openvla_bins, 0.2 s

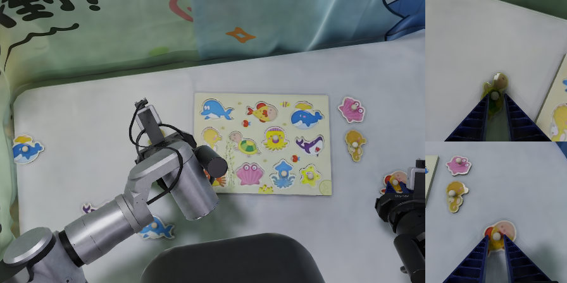R 388 92 1129, 1 -49 87, 100 3 0, 26. L -112 6 1148, -26 -24 94, 88 -46 12, 26. Camera 1134, 0 -25 -97

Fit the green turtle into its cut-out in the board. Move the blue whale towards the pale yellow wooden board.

129 127 128 129 128 128 65 128 128 128 128 128 128 65
